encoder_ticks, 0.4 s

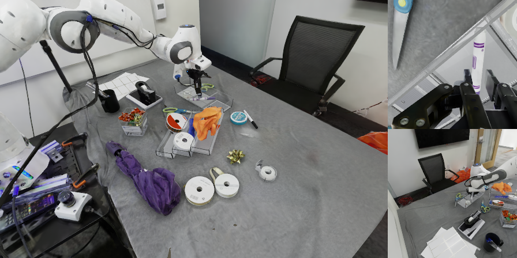R joints 4 64 -2 -63 -3 133 40, 787 31 43, 10 -6 -99, 59 81 1, 23. Camera 269 -714 629, 39 62 -68, 82 -57 -6
2096,2781,2027,1331,2010,3564,2507,23

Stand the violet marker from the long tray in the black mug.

2109,2818,2016,1356,1995,3589,2510,23
